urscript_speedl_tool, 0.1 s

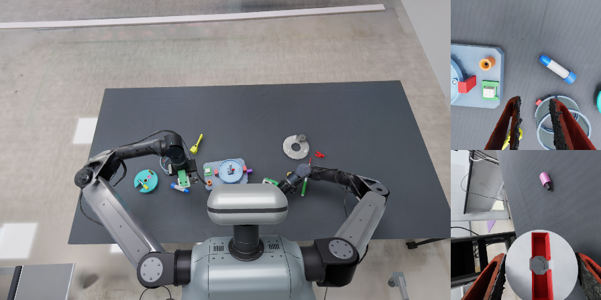R 160 1120 218, -69 49 -53, 25 85 46, 48. L -182 972 312, 3 99 -14, -98 0 -21, 23. Camera 1189, -2 92 40, 100 2 0

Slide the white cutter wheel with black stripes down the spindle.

speedl(in_tool([0.121, -0.049, -0.038, 0.69, 0.09, 1.37]), a=5) # right
rq_move(241) # right
speedl(in_tool([0.000, 0.000, 0.000, 0.00, 0.00, 0.00]), a=5) # left
rq_move(192) # left
